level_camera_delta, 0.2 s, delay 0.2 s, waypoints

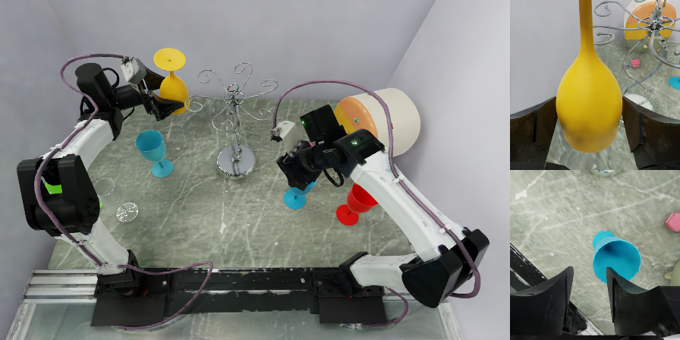R 135 636 369, -41 85 34, 58 -4 81, 43. L -208 558 589, 90 -1 44, 44 13 -89, 80. Camera 854, 3 86 52, 100 -4 0

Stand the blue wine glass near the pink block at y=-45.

R514508500491498493501 L504510506503508505459
